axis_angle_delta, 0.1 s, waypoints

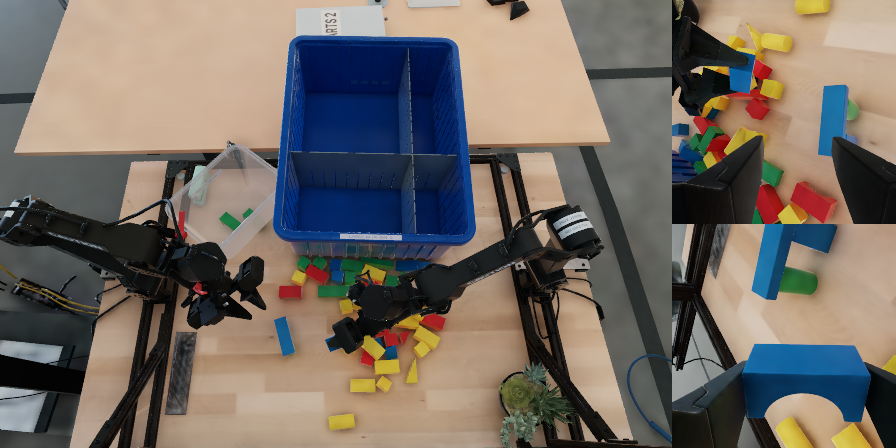R -142 16 114, -26 71 -65, 43 -52 -74, 55. L -98 188 206, -30 -63 -72, -34 77 -54, 37. Camera -304 22 1037, 42 0 -91, -2 -100 -1

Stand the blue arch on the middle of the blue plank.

right position: 0.3 7.0 1.2; rotation: 0.64 -0.61 0.47 38.1; gripper: 1.5
left position: 0.0 0.0 -0.1; rotation: -0.05 -0.96 0.29 0.2; gripper: 3.7
